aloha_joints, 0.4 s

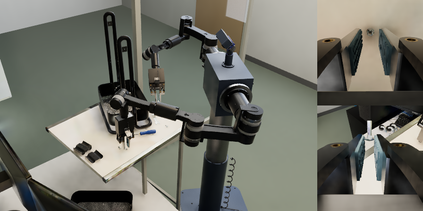R joints 4 32 -104 137 54 -57, 374 -25 189, 1 83 -55, 100 -2 -1, 11. L joints -6 98 -17 85 -93 39, 573 152 31, 2 -6 -100, 90 44 -1, 20. Camera 539 1559 1251, -9 -82 -56, -99 10 0
[-0.109, 1.702, -0.305, 1.484, -1.630, 0.672, 0.24, 0.066, 0.562, -1.815, 2.391, 0.945, -0.986, 0.13]

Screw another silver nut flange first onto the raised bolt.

[-0.103, 1.670, -0.352, 1.486, -1.623, 0.662, 0.25, 0.066, 0.562, -1.815, 2.391, 0.945, -0.986, 0.00]
